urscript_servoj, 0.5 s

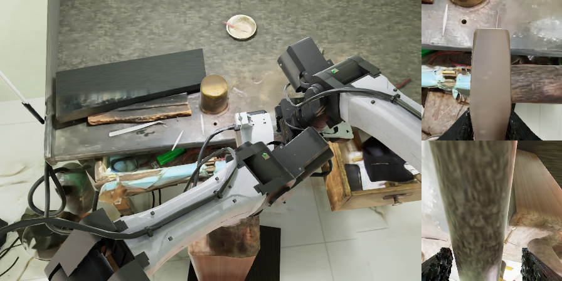R joints 22 108 82 -56 -9 109, 345 -140 78, 8 20 -98, -99 -5 -10, 54. L joints -60 124 102 -51 -31 -58, 316 -62 84, 56 5 -83, 5 -100 -2, 26. Camera 25 30 836, 41 -3 -91, -11 -99 -1
servoj([0.3899, 1.8786, 1.4376, -0.9732, -0.1491, 1.8997]) # right
rq_move(109) # right
servoj([-1.0478, 2.1707, 1.7773, -0.8924, -0.5415, -1.0194]) # left
rq_move(184) # left

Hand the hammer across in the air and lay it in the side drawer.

servoj([0.3892, 1.8751, 1.4328, -0.9685, -0.1461, 1.9004]) # right
rq_move(255) # right
servoj([-1.0502, 2.1726, 1.7779, -0.8948, -0.5415, -1.0222]) # left
rq_move(255) # left
